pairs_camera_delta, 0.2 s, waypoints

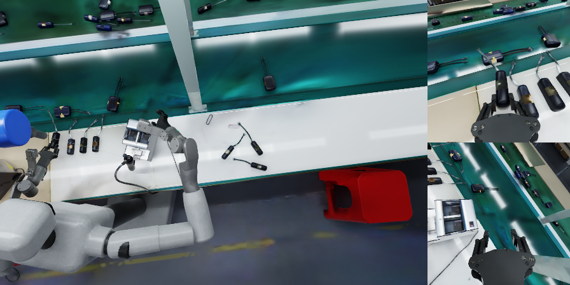R -257 -109 1137, -54 -49 68, 40 -86 -30, 50. L -851 17 1358, 9 -80 60, 99 13 2, 27. Camera 1412, 0 -15 -99

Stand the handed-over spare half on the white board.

R: position x=+6 y=+1 z=+2 rotation rx=-0.6 ry=+0.0 rz=+1.0 grip=+1 | L: position x=-4 y=+36 z=+23 rotation rx=-1.5 ry=+0.9 rz=-6.0 grip=-27
